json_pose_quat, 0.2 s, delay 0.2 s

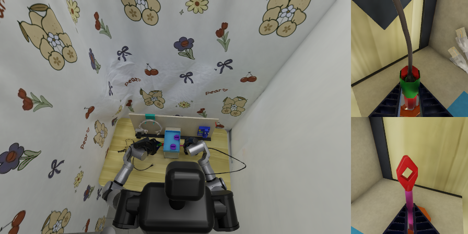R 460 -66 100, 43 16 -89, -90 4 -43, 9. L 470 131 90, 54 -41 -74, 80 -2 59, 26. Camera -82 22 1413, 52 -1 -85, 2 -100 2
{"right": {"position": [0.460, -0.066, 0.100], "rotation": [0.213, -0.686, 0.689, -0.097], "gripper": 0.009}, "left": {"position": [0.470, 0.131, 0.090], "rotation": [0.355, 0.710, 0.604, 0.075], "gripper": 0.026}}

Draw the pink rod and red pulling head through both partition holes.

{"right": {"position": [0.460, -0.067, 0.099], "rotation": [0.211, -0.686, 0.690, -0.097], "gripper": 0.000}, "left": {"position": [0.470, 0.131, 0.089], "rotation": [0.354, 0.710, 0.604, 0.075], "gripper": 0.000}}
